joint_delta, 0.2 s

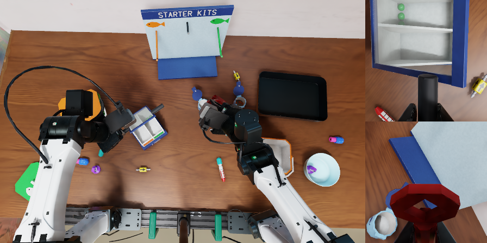R joints 22 79 41 11 -10 -50, 378 -80 191, 76 47 -45, 64 -44 62, 13. L joints 3 82 68 -68 20 52, 278 212 174, 16 -31 -94, -79 -61 7, 13. Camera 145 6 874, 25 1 -97, 3 -100 0

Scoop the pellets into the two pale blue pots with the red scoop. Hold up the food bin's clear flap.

R494501451560357461487 L500500500500500500495
